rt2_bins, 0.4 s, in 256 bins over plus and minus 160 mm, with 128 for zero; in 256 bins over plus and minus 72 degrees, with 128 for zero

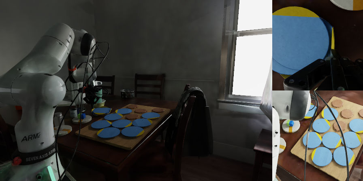R 500 497 50, 3 1 -100, -68 73 -1, 2. Camera -123 -622 437, 69 69 -21, 70 -71 -4

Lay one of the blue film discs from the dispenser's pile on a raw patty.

0 127 128 127 128 128 128 254
